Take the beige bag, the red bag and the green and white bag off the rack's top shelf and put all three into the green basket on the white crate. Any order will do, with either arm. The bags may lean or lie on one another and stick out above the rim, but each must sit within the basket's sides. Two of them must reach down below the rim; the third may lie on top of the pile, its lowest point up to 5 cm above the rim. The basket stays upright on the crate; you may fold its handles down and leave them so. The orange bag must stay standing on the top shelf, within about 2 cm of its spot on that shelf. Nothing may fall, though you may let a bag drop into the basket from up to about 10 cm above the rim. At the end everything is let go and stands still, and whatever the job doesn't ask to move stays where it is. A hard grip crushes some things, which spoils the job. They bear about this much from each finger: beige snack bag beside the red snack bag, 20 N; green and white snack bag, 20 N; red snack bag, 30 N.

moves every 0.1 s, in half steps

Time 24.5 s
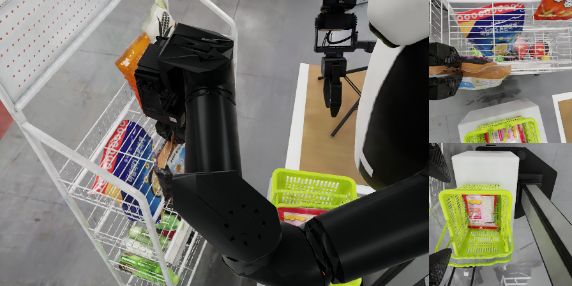C553 R581702423505584446486447416097e615584496 L481669378500598520590509457008e512612292

L600504450514536509500e536518384
L600512433517540511500
L597520417516538509500
L591520409514538507500
L587520403514538509500
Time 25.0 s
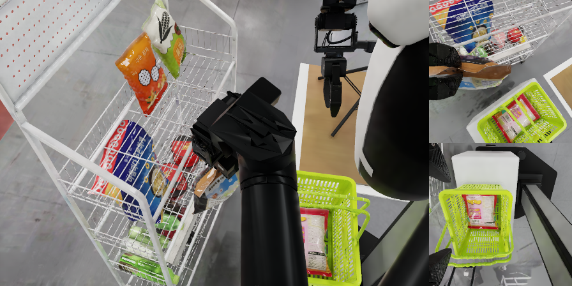C553 R581702423505584446486447416097e615584496 L506672359501594534567524430008e530614259

L586522399514536509500
L590524396514536507500
L588524395514538507500
L585528402512536508500
L581534411512532508500
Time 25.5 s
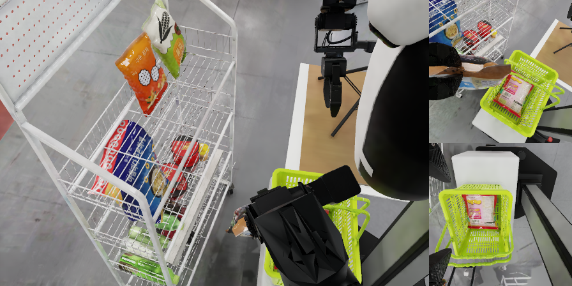C553 R581702423505584446486447416097e615584496 L529677336508589546533541415008e566601235

L582544427511532506500
L584552436511532506500
L587560458511532506500e531464499
L586568473511530506500e508476500
L590570482511532504500
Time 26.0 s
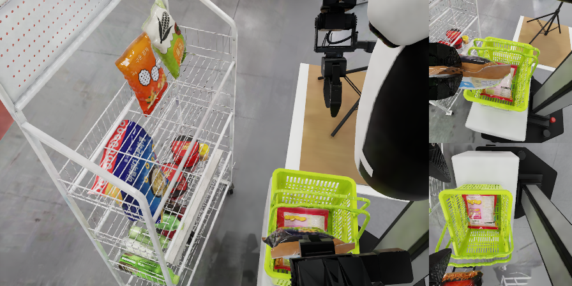C553 R581702423505584446486447416097e615584496 L551691325516584552502553415008e578592233

L589572485509532504500
L570556493509526504500
L556538496508518500500
L529520500504508499500
L510506500
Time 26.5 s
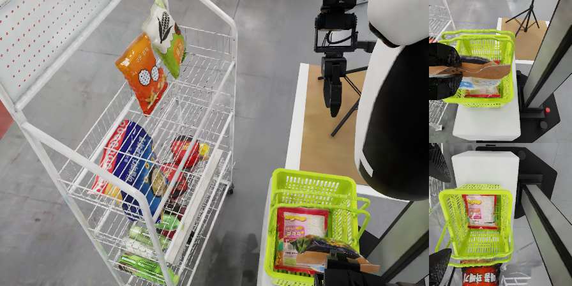C553 R581702423505584446486447416097e615584496 L564702323523581554487557419008e576595233

hold
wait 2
L503518512
L504536526
L509560543502502498500
L510576553503502497500
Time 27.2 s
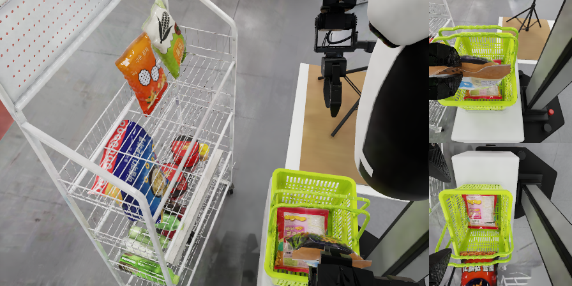C553 R581702423505584446486447416097e615584496 L564711329523581554486558420008e570603235

L512580557
L514578554502500498500
L514576556504500499500
L514578556
L514570556505502497500
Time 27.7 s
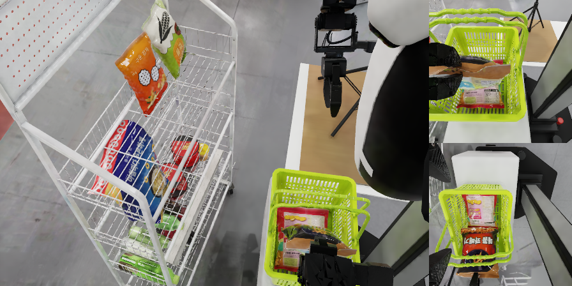C553 R581702423505584446486447416097e615584496 L566731344523579557487560421008e558624242

L512564557507502496500
L510556555508500498500
L514550554508500498500e496562538
L516546554508500498500e500560539
L512546557510500498500
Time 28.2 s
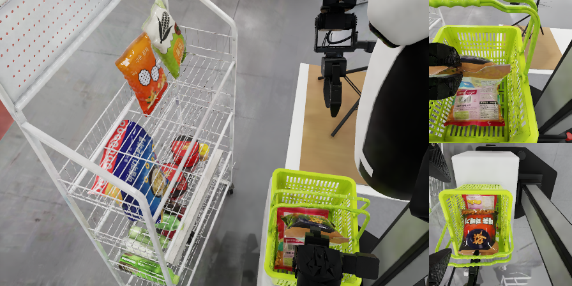C553 R581702423505584446486447416097e615584496 L568745358524575562488566426008e555640252

L510536545508500498500
L507526531506500499500
L505512515
L501504506
hold
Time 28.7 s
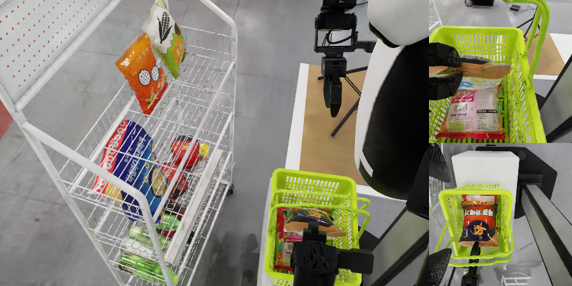C553 R581702423505584446486447416097e615584495 L569749363525572564488568428008e554645257

hold
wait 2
R478490519502510500500 L500500500500500500532
R457480536504520499500 L502500500500500500532
R426470565509532502500 L502500500500500500524
R411462581509540502500 L500500500500500500509
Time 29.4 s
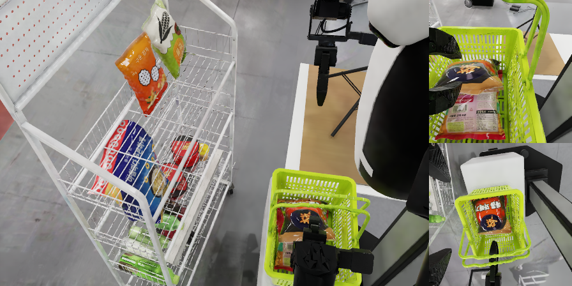C553 R571697431496585448470449419097e617579494 L569749364525572565488568428037e554645256

R399460592511542504500 L495484487
R398458594511542504500 L490468472
R398456594511544504500 L483446450496500501500
R398456594511546502500e496472493 L478428437
R401458589511544502500e489478496 L478416429495500503517
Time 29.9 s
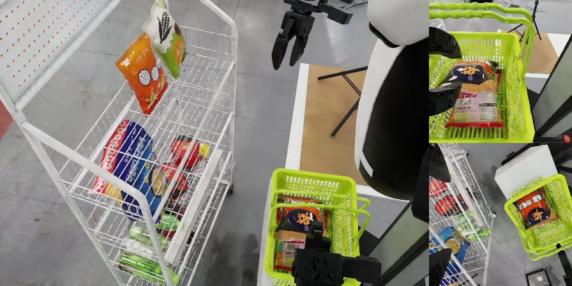C553 R545686454476589461440455434097e620572491 L567737353525573563488567427040e557633247

R405464590511540502500 L481414424491500504517
R403470591511542502500 L487404421486500503530
R397474592511544502500 L487398415484498503522
R398478588509542504500 L488398417487498505530
R398480588509542504500 L489400414487500505521
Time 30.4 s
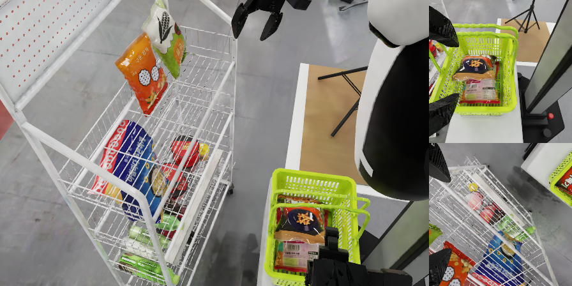C553 R520679477464591482418460459097e615576493 L566712331524581554487558419078e567607235

R398484588509542502500 L489422433489500505522
R395484589507544503500 L485444452491500504514
R396484586507542505500 L492470475495500503508
R399482581507540505500 L492492493e502480502
R401486573507538503500 Le494492501
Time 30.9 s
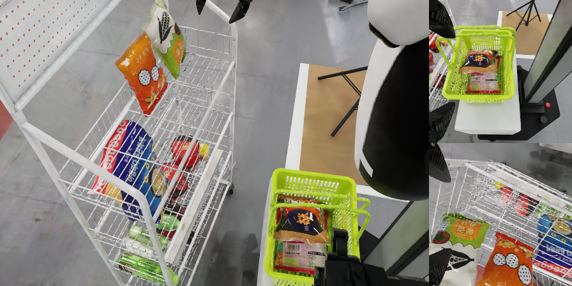C553 R496677500461592504408461490097e604592497 L564702323522584550486553416096e575594234

R402488567507536503500
R407492553505530505500
R411494544503524505500
R418498536502520502500e419582475
R421500532502520502500e417570469
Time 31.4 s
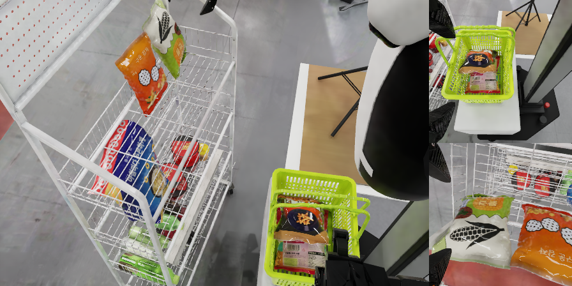C553 R474676512462591518409460509097e585613495 L564702323522584550486553416096e575593234

R439502522499516504500
R457500518500512502500
R480500511
R492502500
hold
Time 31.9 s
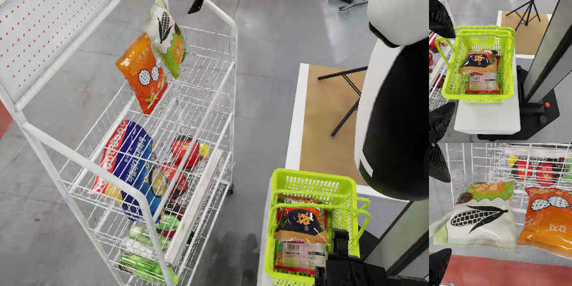C553 R466676516462590521410459516097e575618490 L564702323522584550486553416096e575593234

hold
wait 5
R480510502499498494494
R459520507497498486494
R451524509497500486488
R456522516497502488490
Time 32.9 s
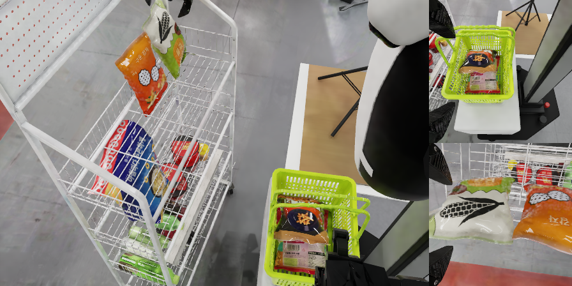C553 R458681516470593519407467514089e562619484 L564702323522584550486553416096e575593234

R472528512499502494493
R484532510
R490538508
R488538503
R495520503500500498494
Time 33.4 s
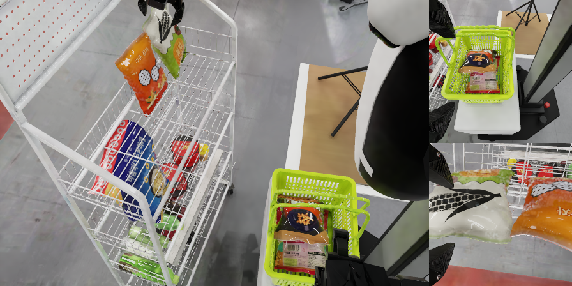C553 R454689517472594519406469515083e553619478 L564702323522584550486553416096e575593234

R498506502500500498494
R498498502500502500488
R500500500500500500488
R500500500500500500488
R500500500500500500488
